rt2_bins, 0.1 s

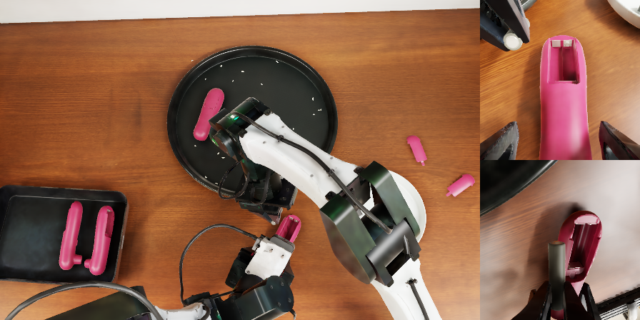R 259 0 62, -36 -19 -91, -24 -93 28, 9. L 189 5 30, 67 -36 -65, -48 -88 -1, 57. Camera 29 37 925, 37 3 -93, 0 -100 -3

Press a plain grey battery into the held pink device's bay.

0 128 128 128 128 128 128 255 128 127 127 127 128 128 206
